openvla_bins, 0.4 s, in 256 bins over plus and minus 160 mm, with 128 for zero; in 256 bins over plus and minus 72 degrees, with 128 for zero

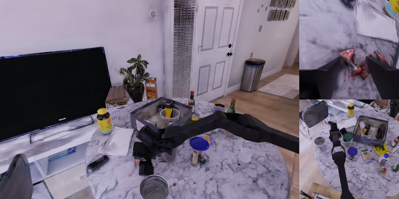R -41 282 700, -49 54 69, 7 -76 65, 52. Camera 582, -5 -90 -43

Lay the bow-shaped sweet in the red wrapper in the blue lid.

128 130 129 127 128 128 134
